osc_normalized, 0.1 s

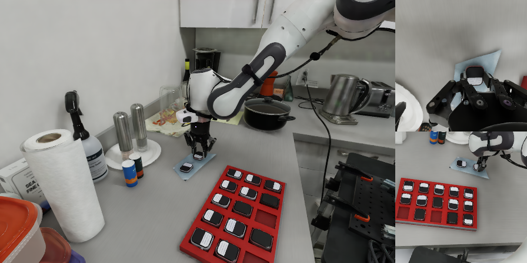R 660 137 20, 0 0 -100, -97 -23 0, 41. Camera 248 645 483, 56 -67 -48, -76 -65 2

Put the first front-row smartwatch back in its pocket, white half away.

[-0.027, 0.020, 0.057, 0.002, -0.009, -0.054, 0.97]
